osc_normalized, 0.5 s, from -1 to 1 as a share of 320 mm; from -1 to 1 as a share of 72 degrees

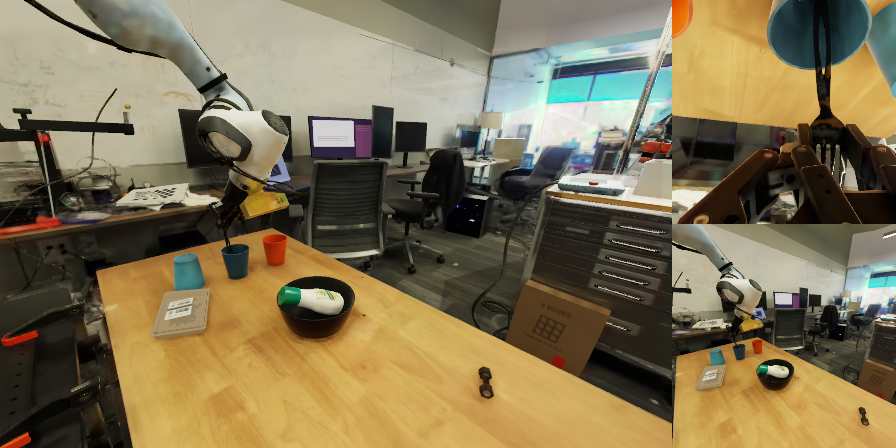R 535 277 159, -18 60 -78, -96 -27 2, 26. Camera 281 -483 407, 63 71 -32, 75 -66 1

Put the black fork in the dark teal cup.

[0.002, 0.000, -0.003, 0.001, -0.002, 0.000, 1.00]
